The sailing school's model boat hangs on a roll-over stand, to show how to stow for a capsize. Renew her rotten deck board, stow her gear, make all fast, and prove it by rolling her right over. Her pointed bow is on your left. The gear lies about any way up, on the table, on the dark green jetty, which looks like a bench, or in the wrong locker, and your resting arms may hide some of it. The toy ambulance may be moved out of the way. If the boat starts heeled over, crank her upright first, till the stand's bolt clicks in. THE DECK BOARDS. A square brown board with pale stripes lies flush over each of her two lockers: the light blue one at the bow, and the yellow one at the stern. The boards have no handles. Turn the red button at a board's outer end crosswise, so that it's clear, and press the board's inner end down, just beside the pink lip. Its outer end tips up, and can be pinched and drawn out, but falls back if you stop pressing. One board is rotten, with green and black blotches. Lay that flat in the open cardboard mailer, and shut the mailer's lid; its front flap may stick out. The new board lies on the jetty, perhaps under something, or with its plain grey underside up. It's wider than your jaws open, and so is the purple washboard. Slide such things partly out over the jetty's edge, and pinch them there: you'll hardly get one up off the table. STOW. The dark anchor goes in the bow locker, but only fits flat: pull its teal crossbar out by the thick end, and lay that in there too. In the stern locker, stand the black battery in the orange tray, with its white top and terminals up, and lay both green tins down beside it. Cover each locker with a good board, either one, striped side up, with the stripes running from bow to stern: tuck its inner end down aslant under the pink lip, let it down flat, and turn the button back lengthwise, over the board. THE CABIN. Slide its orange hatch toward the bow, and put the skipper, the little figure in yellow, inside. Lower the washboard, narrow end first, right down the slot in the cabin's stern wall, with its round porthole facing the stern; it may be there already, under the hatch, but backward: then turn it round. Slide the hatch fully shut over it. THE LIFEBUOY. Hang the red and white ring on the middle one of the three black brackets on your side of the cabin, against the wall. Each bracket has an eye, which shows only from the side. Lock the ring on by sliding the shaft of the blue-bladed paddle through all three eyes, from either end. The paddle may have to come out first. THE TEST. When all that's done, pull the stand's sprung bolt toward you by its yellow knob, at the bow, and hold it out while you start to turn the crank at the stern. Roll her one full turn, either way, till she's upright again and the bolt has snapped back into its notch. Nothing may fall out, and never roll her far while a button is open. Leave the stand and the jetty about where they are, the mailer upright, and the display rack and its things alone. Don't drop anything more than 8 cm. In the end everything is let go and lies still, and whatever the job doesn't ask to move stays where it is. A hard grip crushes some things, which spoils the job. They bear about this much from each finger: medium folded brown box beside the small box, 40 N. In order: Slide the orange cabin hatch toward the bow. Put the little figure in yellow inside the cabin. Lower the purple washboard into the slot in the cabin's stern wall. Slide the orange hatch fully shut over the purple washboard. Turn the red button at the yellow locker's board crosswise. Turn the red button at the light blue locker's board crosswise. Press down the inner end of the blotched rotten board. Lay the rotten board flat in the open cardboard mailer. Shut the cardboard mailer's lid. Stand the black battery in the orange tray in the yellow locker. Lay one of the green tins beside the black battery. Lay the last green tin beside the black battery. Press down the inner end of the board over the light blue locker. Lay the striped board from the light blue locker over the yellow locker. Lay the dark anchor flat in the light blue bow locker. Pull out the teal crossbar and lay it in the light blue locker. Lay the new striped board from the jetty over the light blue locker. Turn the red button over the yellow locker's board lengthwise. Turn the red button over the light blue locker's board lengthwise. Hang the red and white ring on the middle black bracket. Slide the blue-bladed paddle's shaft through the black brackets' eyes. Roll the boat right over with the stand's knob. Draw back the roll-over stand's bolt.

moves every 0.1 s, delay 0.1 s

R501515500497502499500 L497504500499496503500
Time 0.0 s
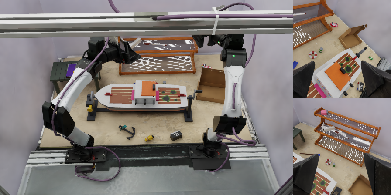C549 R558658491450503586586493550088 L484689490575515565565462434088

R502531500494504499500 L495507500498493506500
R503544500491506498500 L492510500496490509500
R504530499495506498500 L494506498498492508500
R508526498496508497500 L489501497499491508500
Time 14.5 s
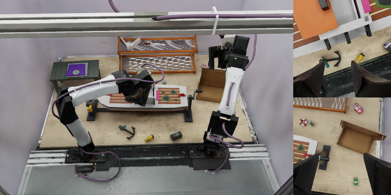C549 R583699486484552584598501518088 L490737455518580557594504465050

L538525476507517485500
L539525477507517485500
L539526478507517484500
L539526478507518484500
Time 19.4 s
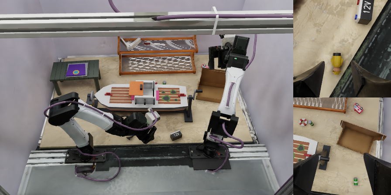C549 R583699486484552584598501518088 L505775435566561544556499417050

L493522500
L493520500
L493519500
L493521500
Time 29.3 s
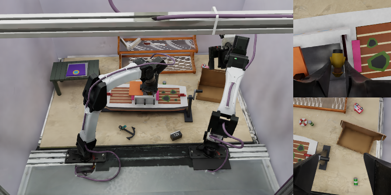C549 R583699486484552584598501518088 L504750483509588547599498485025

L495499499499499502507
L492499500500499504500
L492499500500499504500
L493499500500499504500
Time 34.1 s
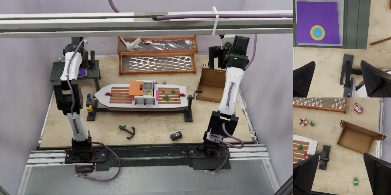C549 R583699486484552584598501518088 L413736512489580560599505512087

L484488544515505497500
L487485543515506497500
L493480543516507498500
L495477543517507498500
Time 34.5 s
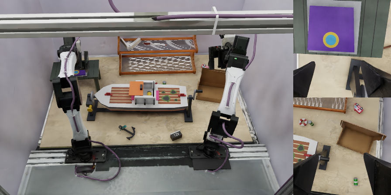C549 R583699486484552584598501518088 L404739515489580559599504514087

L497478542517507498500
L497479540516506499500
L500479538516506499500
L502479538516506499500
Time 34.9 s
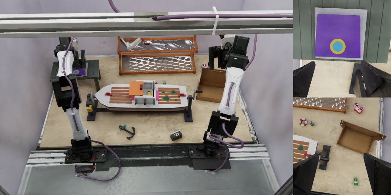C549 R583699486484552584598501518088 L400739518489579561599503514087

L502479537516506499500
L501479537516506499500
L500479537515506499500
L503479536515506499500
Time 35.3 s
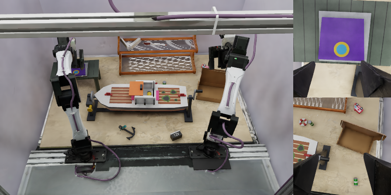C549 R583699486484552584598501518088 L397739519489578562599503514087

L506478535515506499500
L509479533514506499500
L510479533514506499500
L510479533514506499500
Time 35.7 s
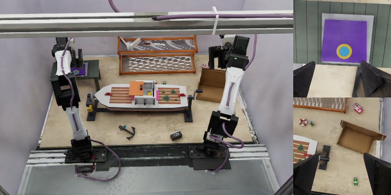C549 R583699486484552584598501518088 L396739520489577562599503515087

L510480532514506499500
L508481529513506499500
L506484524511504500500
L504487518509503500500
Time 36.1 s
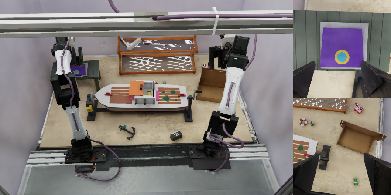C549 R583699486484552584598501518088 L397737524492574567599500512087

L503491513507502501500
L503495508504501501500
L502498504
hold
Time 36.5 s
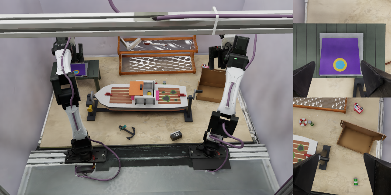C549 R583699486484552584598501518088 L397734528493569572600500510087

L499502498
L498502497
L498502497
L498502497
L498502497
L498502497
L498502497
L499502497
L499502497
L499502497
L499502497
L500502498
L500502498
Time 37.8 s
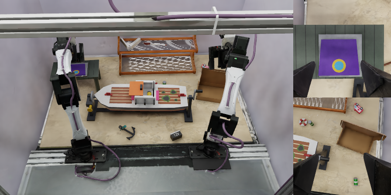C549 R583699486484552584598501518088 L398734529493569572600500509087

L499502498
L500501499
hold
L498507512497500499473
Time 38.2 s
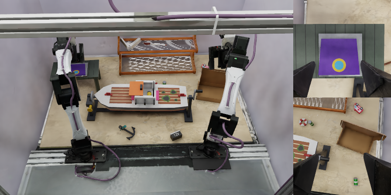C549 R583699486484552584598501518088 L398734529493569572600500509087

L497513526495500499473
L496517536493500499480
L497519538493500499500
L501517530493501499500
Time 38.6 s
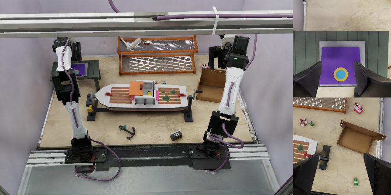C549 R583699486484552584598501518088 L396738536493572569599500510060

L504510524495501499500
L505503517497501499500
L506505511
L506508506
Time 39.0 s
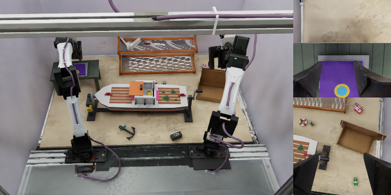C549 R583699486484552584598501518088 L395743543494576565600500510060

L506509505
L506511505
L506514505
L506515505
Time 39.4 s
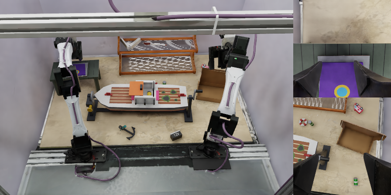C549 R583699486484552584598501518088 L395743543494577564600500510060

L506513506
L505509508
L505505508
L505503507
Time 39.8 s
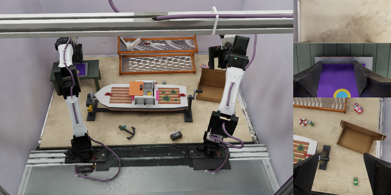C549 R583699486484552584598501518088 L395748543494578562600500510060

L506502505
L506501505
L506501505
L506501505
L506501504
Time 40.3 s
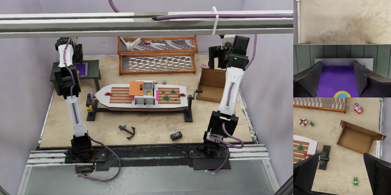C549 R583699486484552584598501518088 L395748543494577563600500510060

L504501503
L502500502
hold
hold
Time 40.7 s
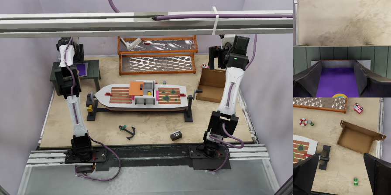C549 R583699486484552584598501518088 L396749544494577564600500509060

hold
hold
L501499496500502501500
L502499494500505501500
L504499491499507501500
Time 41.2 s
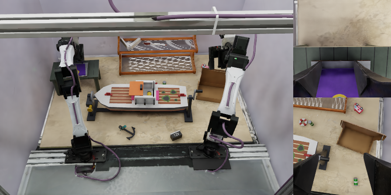C549 R583699486484552584598501518088 L396749544494576564600500509060

L505499488499509500500
L506499485498510500500
L507500482498511500500
L507500480497512499500
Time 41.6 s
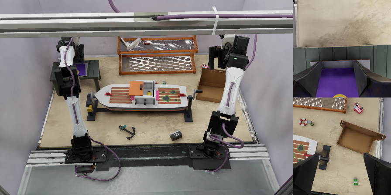C549 R583699486484552584598501518088 L397749544496575566600501505060

L506500479497512499500
L506500479496512499500
L507500478496512500500
L506500478496511500500
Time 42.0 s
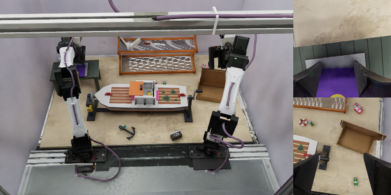C549 R583699486484552584598501518088 L400749542502575567600500497060

L505500476496511500500
L504500476496511500500
L504500476496511499500
L502500479496509499500
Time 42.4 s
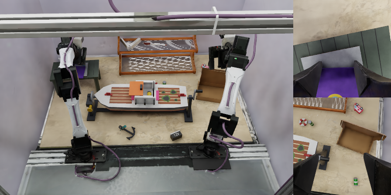C549 R583699486484552584598501518088 L401749539507575566599501489060

L502500479496509499500
L503500479496509500500
L502500479496508500500
L503500478496508500500
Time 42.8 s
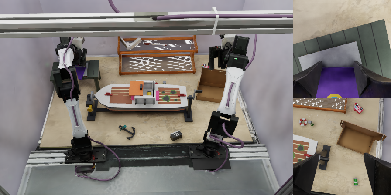C549 R583699486484552584598501518088 L402749538511574566598501483060

L503500477496509499500
L502500479496507499500
L501500481496506499500
L500500483496504499500
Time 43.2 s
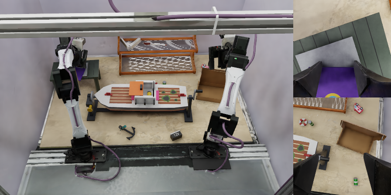C549 R583699486484552584598501518088 L403749536514574565597502477060

L500500484496503499500
L500500484496503499500
L499500484496503499500
L499500485496502499500
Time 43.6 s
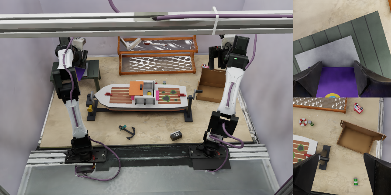C549 R583699486484552584598501518088 L403749535515574565597502476060

L499500489496501499500
L500500494
hold
hold
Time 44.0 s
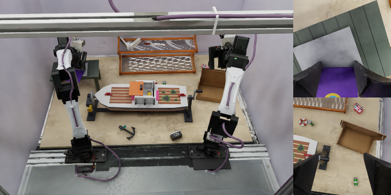C549 R583699486484552584598501518088 L403749531517577562597500474060

hold
hold
L501499501
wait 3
L500499502
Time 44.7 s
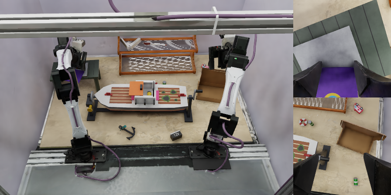C549 R583699486484552584598501518088 L403749531517577561597500474060

L499499502
L499499503
L499499504
L499499504
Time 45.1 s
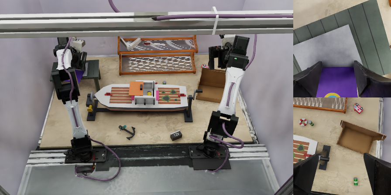C549 R583699486484552584598501518088 L403749530517578561597499474060

L499499504
L498499504
L499499504
L498499504
L499492505
L498485505
L499480505
L499482502
L498490489499494499527
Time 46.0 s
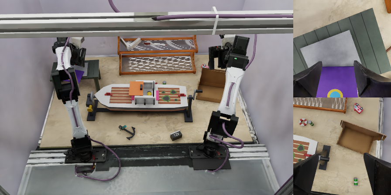C549 R583699486484552584598501518088 L403742533516575564597501474060

L496495476500488498527
L495497466501483498520
L494488464505481500500
L490476473510482502500
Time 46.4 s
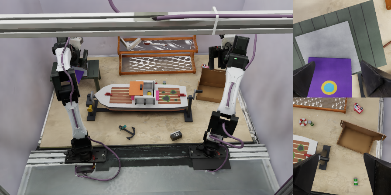C549 R583699486484552584598501518088 L403743526513578561598497483087

L489478486510486502500
L489487490508488502500
L490496491505490501500
L492502488503490501500
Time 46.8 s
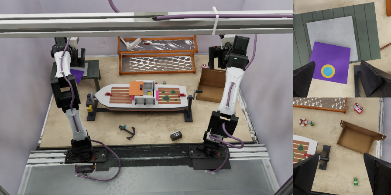C549 R583699486484552584598501518088 L402735521505573569600499494087

L493497488504491501500
L493492490505492502500
L493491491505492502500
L493493491505492502500
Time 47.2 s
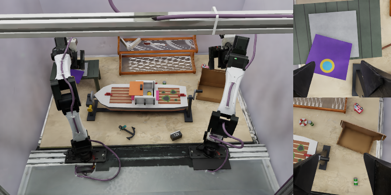C549 R583699486484552584598501518088 L401736517500573569600498502087

L493496491504493502500
L494499493503495502500
L494498496503496502500
L494499498503497502500
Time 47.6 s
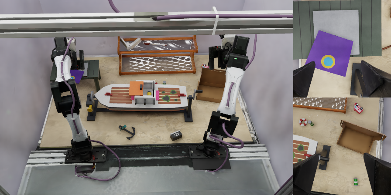C549 R583699486484552584598501518088 L401735515497572570600498506087

L495500498503498502500
L495500498503498502500
L496500497502498502500
L496498498502498502500
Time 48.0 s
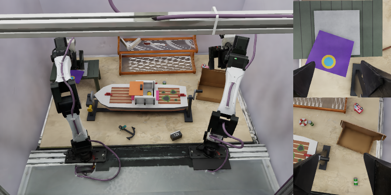C549 R583699486484552584598501518088 L400735515496571570600498507087

L497497500
L498498501
hold
L500502500
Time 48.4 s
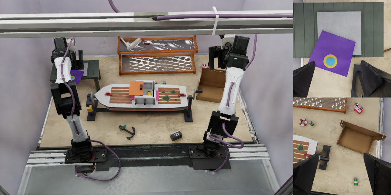C549 R583699486484552584598501518088 L400734514494569572600500509087

L500502500
L501503500
L501502500
L501502500
L501502500
L501502500
L501502500
L501502500
L501502500
L501502500
L500502499
L500502499
hold
L500502500
L500500493504496495466
L499498487508492490466
L498496482513488486475
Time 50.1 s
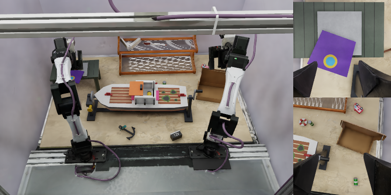C549 R583699486484552584598501518088 L399736513494570571599498511066

L499483483519486485500
L501475488523486485500
L503474492524486484500
L503479493524486483500
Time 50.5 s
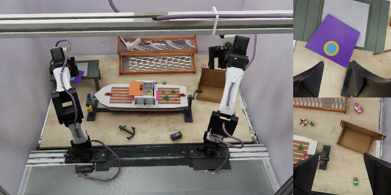C549 R583699486484552584598501518088 L398738505491564576595484525053

L502483493523486483500
L503485493523486483500
L503484494523486483500
L502483496523486484500
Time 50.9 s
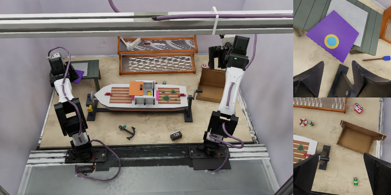C549 R583699486484552584598501518088 L399738499487553584586464537053

L501484496523486484500
L500485496523485484500
L498487496523484484500
L497488497523484484500
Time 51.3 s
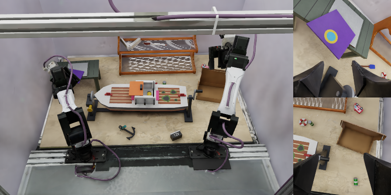C549 R583699486484552584598501518088 L400739496482542589573445541053

L494488498523483485500
L493489498523483485500
L492489499523482485500
L491489500523482485500
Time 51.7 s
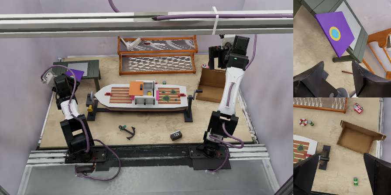C549 R583699486484552584598501518088 L400742493473532591555428542053

L491489501523482485500
L493490503523483486500
L492490504523483486500
L490491505524482486500
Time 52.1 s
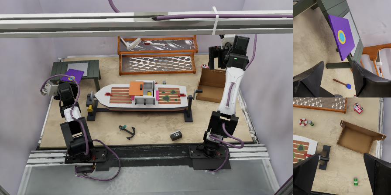C549 R583699486484552584598501518088 L399746491462524589536415539053

L488493507523482485500
L486496508523482485500
L486493508522483487500
L487488507521486490500
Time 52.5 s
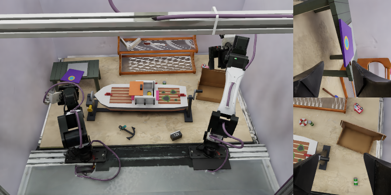C549 R583699486484552584598501518088 L396751493451519585517406531053

L489485506519488492500
L490483505517490494500
L492487505515492495500
L494492505512493495500
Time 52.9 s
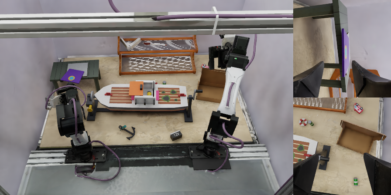C549 R583699486484552584598501518088 L393751494443514581505402520053

L495495505511493495500
L497494504510495496500
L498492503508496498500
L499491501506498500500
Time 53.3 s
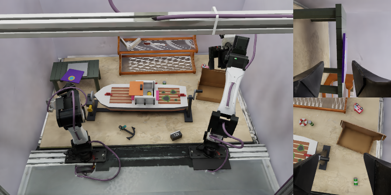C549 R583699486484552584598501518088 L392752496439512578498401514053

L500491501505499501500
L502494501503500501500
L502496501
L502498501
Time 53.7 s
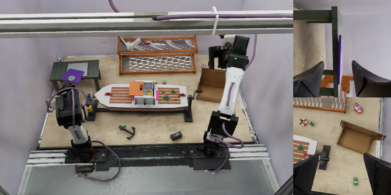C549 R583699486484552584598501518088 L391750496437509577498400510053

hold
hold
hold
hold
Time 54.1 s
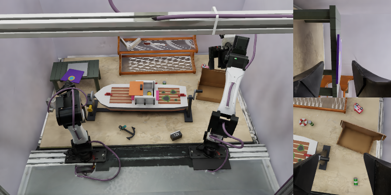C549 R583699486484552584598501518088 L391750496437508578498400508053

hold
L498501508
L496501515
L496500515
L494491520
L494482522505500502500
